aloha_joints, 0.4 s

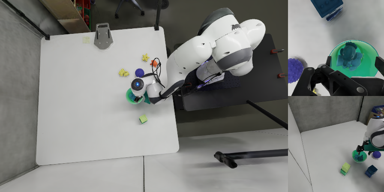R joints 12 29 0 -123 1 151 41, 551 112 145, -2 0 -100, 50 87 -1, 88. Camera 543 276 1131, -2 -15 -99, -99 12 0
[0.207, 0.507, -0.007, -2.146, 0.011, 2.628, 0.724, 1.00]

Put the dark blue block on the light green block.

[0.229, 0.364, 0.017, -2.416, -0.031, 2.767, 0.359, 1.00]
